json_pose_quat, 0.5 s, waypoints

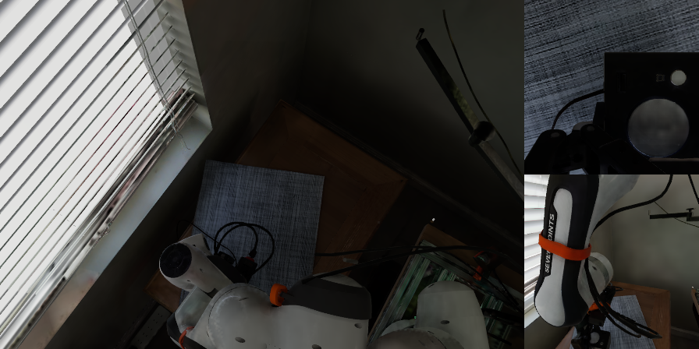R 444 78 78, -21 -4 -98, -7 100 -2, 76. Camera 300 131 1474, 14 -24 -96, -87 -50 0
{"arm": {"position": [0.444, 0.078, 0.078], "rotation": [0.106, 0.036, -0.994, 0.016], "gripper": 0.076}}

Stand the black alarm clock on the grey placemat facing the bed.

{"arm": {"position": [0.425, 0.090, 0.049], "rotation": [0.123, -0.051, -0.991, -0.003], "gripper": 0.036}}
